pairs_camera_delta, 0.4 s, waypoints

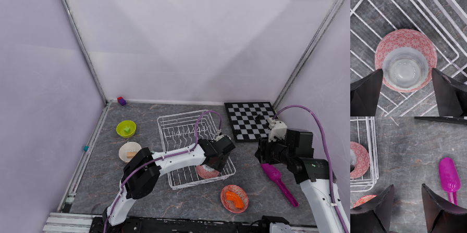R 353 149 728, -11 -11 99, 99 -11 10, 40. L 171 218 853, 26 20 94, 85 42 -32, 69. Camera 885, 0 -65 -76

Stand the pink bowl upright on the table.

R: position x=+0 y=+0 z=+0 grip=+1 | L: position x=-2 y=-1 z=+1 rotation rx=+0.5 ry=-0.3 rz=+0.3
